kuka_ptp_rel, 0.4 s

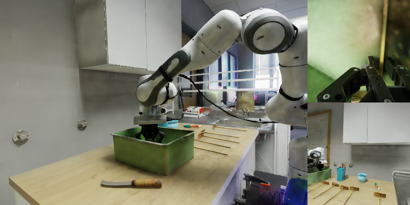R joints -107 -31 118 -117 34 126 50, 562 155 15, -1 0 -100, 84 54 0, 25. Camera 75 786 292, 59 -81 -6, -81 -59 -4

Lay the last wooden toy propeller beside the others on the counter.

PTP_REL {A1 0.14, A2 -0.35, A3 -0.23, A4 0.16, A5 0.33, A6 -0.17, A7 -0.18}
GRIP(24.8)
